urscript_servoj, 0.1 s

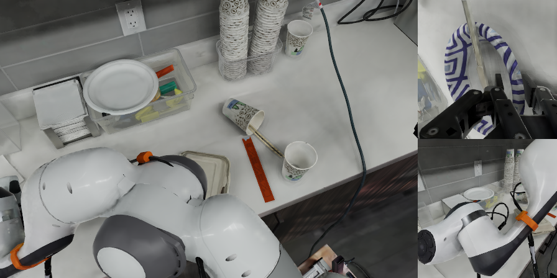R joints 11 50 34 -85 -64 90 50, 597 221 23, 12 -71 -69, -17 67 -72, 28. Camera 99 131 907, 42 -31 -85, -58 -81 0
servoj([0.1844, 0.8715, 0.5854, -1.4757, -1.1118, 1.5674, 0.8747])
rq_move(175)

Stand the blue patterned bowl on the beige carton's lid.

servoj([0.1736, 0.8633, 0.5808, -1.5026, -1.1399, 1.6086, 0.8952])
